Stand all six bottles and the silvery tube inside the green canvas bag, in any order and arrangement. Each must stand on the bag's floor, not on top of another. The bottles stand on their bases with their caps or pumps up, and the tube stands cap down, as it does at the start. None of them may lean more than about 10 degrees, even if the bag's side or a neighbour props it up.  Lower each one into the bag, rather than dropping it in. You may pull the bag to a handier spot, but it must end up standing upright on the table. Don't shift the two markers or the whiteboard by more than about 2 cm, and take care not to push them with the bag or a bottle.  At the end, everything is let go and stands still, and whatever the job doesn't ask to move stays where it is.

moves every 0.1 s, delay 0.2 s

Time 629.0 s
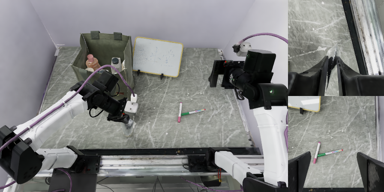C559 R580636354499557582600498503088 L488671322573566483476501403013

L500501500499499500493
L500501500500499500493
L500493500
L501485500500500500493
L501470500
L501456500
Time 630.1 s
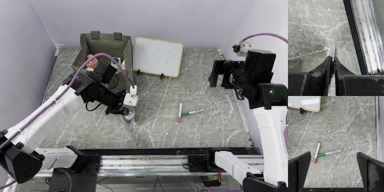C559 R580636354499557582600498503088 L488657323574566486477505403008

L500495496497501500493
L502494498
L502494499
L502493500
L502494500
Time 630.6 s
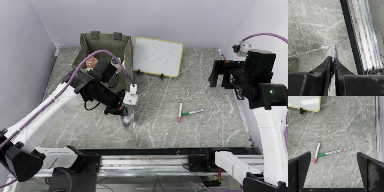C559 R580636354499557582600498503088 L487656322572567484477501403008

L502495499
L502498499
L502498499
L502498499
L502499499
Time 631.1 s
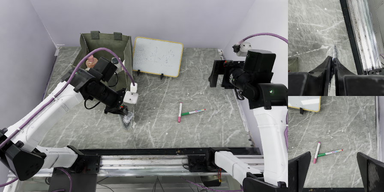C559 R580636354499557582600498503088 L487655322572567483477501403008

hold
hold
hold
hold
hold
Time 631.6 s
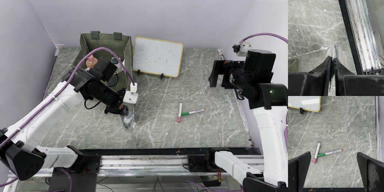C559 R580636354499557582600498503088 L488654322573566483476501403008

L500492501
L500484502500499500493
L500468506501494498493
L499457509500489498493
L496447513499482496493
L495442517497476496493
L492444520496472495493
L490447523495470495493
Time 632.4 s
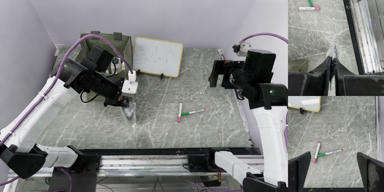C559 R580636354499557582600498503088 L489638325578562491483508402008

L488451525496469495493
L488452528496468495494
L487454530497468494494
L486455531497468493494
L484458534498467492494
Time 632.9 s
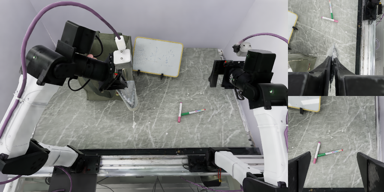C559 R580636354499557582600498503088 L488614331585551515512508401008

L482458535499467491494
L480461538500467490494
L478462542501467490494
L475468547502466490494
L473471551503466491494
